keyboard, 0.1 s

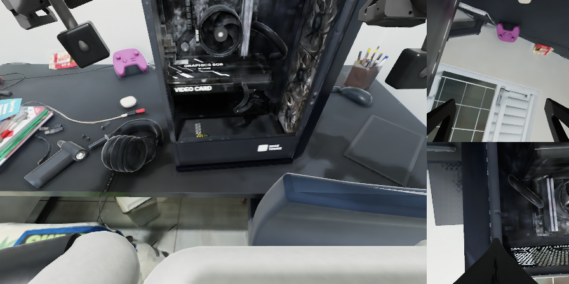R 225 91 354, -10 53 84, -99 -5 -9, 0. L -209 82 383, -16 54 83, -90 26 -34, 89. Base. Camera 491, 0 72 70, 100 0 0

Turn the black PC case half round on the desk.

R> a5 r14 s3 k1 L> a5 r1 w17 k3 q1 l2
